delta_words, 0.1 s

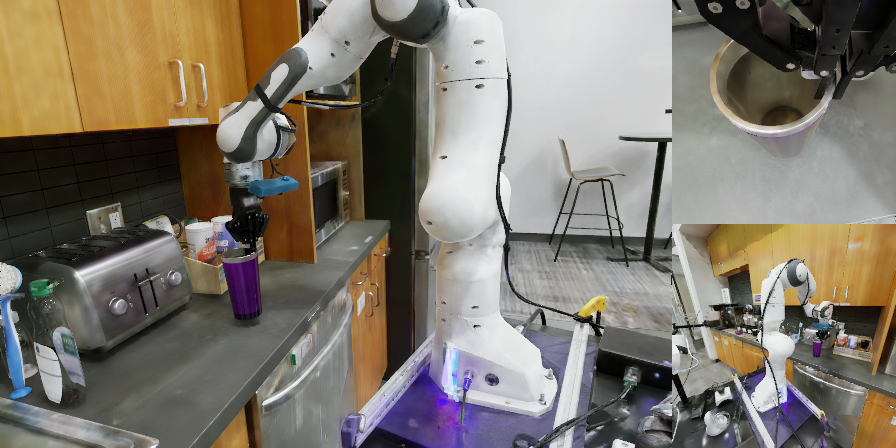R -220 309 963, 0 100 -5, 50 5 86, 7. Camera 474, -1 25 97, 100 5 0

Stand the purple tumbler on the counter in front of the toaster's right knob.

R left 5 down 14 near 5 tipleft 1 close 7
